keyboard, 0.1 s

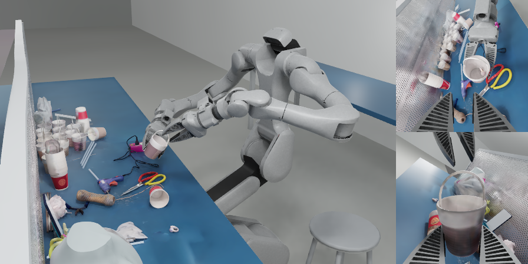R -186 661 1584, -9 24 -97, -84 -54 -6, 63. L -110 559 1484, -74 52 43, 66 70 28, 35. Base. Camera 818, 0 34 94, 100 0 0

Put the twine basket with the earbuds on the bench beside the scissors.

R> d12 f6 s3 k1 e2 l3 x3 L> d6 f8 s11 i2 q2 l1 x1
